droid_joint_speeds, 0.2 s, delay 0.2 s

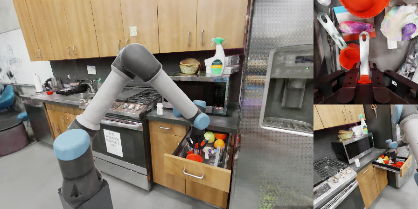R joints -215 -49 97 -129 -100 -46, 544 -264 -74, -23 -5 -97, 21 -98 0, 14. Camera -204 -552 483, 76 57 -31, 59 -81 -6

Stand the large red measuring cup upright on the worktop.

[0.22, -0.17, -0.26, 0.41, -0.04, -0.22, 1.00]
